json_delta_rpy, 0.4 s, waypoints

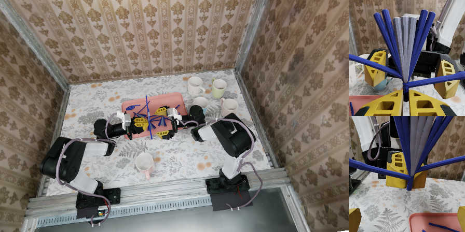R 261 -1 198, -1 100 5, 99 0 14, 92. L 258 49 214, 11 -99 10, -99 -11 0, 3. Camera -192 -49 961, 54 -4 -84, -10 -100 -2

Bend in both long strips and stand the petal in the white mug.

{"right": {"position": {"x": -1.7, "y": 58.7, "z": 18.3}, "rotation": {"roll": 0.3, "pitch": -2.9, "yaw": 3.8}, "grip": 1.00}, "left": {"position": {"x": -2.1, "y": 0.9, "z": 4.1}, "rotation": {"roll": -0.4, "pitch": -1.2, "yaw": -0.3}, "grip": 0.00}}
